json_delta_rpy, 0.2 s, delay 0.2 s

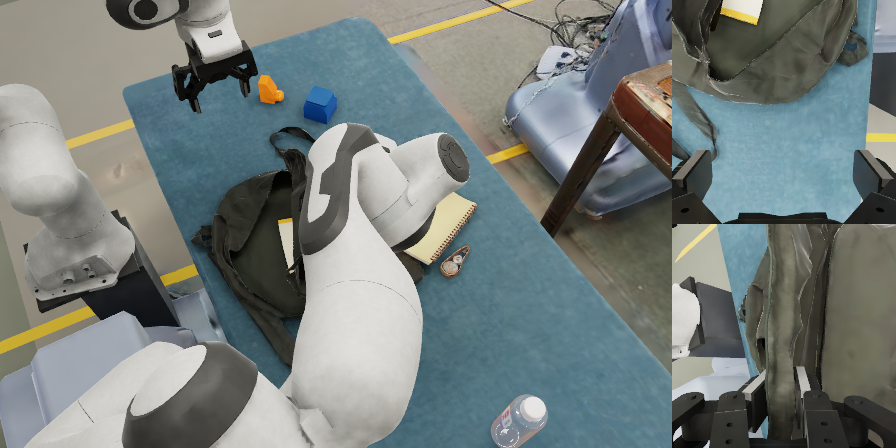R 391 -2 222, -41 49 -77, 79 -24 -57, 14. L 326 254 297, -1 -1 -100, -100 -1 1, 85. Camera 172 -516 1048, 25 48 -84, 89 -45 0

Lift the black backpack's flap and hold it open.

{"right": {"position": {"x": -0.3, "y": -0.4, "z": 0.1}, "rotation": {"roll": 0.2, "pitch": 0.1, "yaw": 0.0}, "grip": 0.00}}
